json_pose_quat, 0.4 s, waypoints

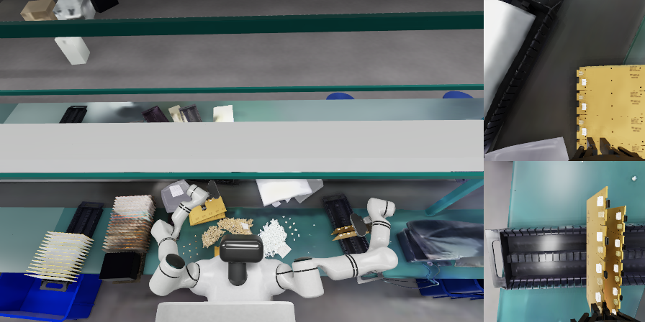R 255 -633 155, 5 -24 -97, 98 21 0, 6. L 424 227 64, 25 8 -97, -89 -37 -26, 13. Camera -126 -41 1346, 55 3 -83, 2 -100 -3
{"right": {"position": [0.255, -0.633, 0.155], "rotation": [0.093, 0.625, 0.771, -0.078], "gripper": 0.006}, "left": {"position": [0.424, 0.227, 0.064], "rotation": [0.103, -0.825, 0.550, -0.080], "gripper": 0.013}}

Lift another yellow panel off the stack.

{"right": {"position": [0.264, -0.650, 0.146], "rotation": [0.095, 0.625, 0.771, -0.077], "gripper": 0.000}, "left": {"position": [0.424, 0.228, 0.064], "rotation": [0.103, -0.826, 0.548, -0.079], "gripper": 0.012}}
